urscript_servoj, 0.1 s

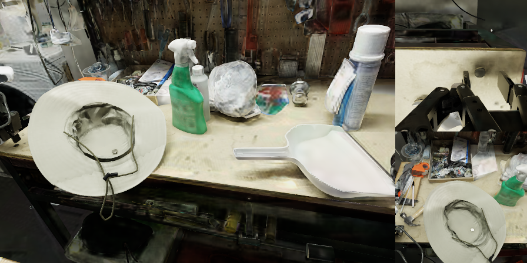R joints 31 -5 -13 -153 -4 150 20, 398 135 34, 0 1 -100, -2 100 1, 40. Camera -21 -613 430, 77 28 -57, 28 -95 -9
servoj([0.5358, -0.0891, -0.2222, -2.6670, -0.0748, 2.6106, 0.3513])
rq_move(139)

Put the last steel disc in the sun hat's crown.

servoj([0.5380, -0.0697, -0.2234, -2.6695, -0.0696, 2.6333, 0.3457])
rq_move(140)
